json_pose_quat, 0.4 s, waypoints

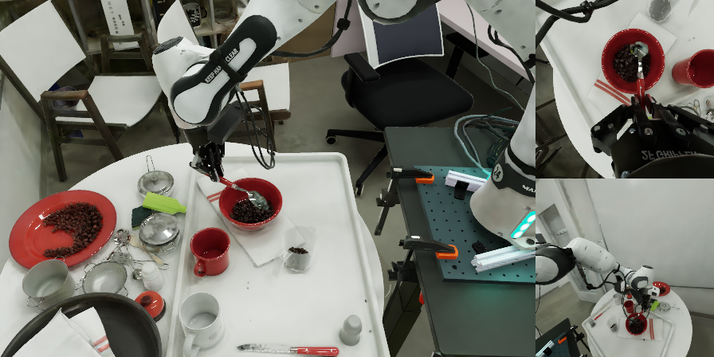R 620 -160 133, -22 10 -97, 38 93 1, 16. Camera 461 573 875, 3 -70 -71, -100 -5 0
{"arm": {"position": [0.620, -0.160, 0.133], "rotation": [0.116, -0.189, -0.975, -0.027], "gripper": 0.016}}

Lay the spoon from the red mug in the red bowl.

{"arm": {"position": [0.620, -0.168, 0.127], "rotation": [0.122, -0.190, -0.974, -0.022], "gripper": 0.000}}
